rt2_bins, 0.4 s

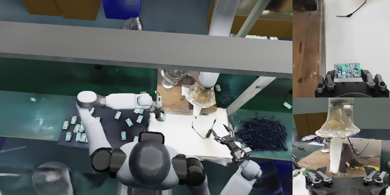R 297 -437 217, 89 39 -25, 39 -92 -4, 90. L 393 -100 52, -1 -50 -86, -100 4 -1, 60. Camera -84 15 1270, 46 2 -89, 8 -100 2

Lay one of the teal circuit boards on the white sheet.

0 128 128 128 128 128 128 0 128 119 92 128 129 128 116
